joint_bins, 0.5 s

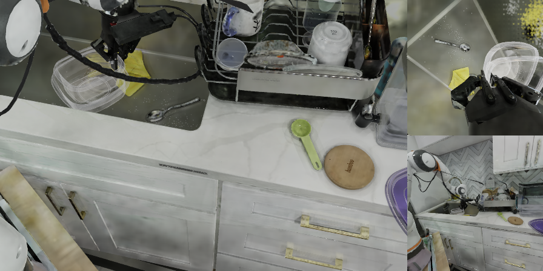R joints 21 20 9 -115 2 126 -59, 472 284 -46, -20 -2 -98, -98 7 20, 15. Camera 119 -428 820, 36 40 -84, 74 -67 0

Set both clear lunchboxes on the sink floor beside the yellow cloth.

132 164 130 143 113 143 109 0
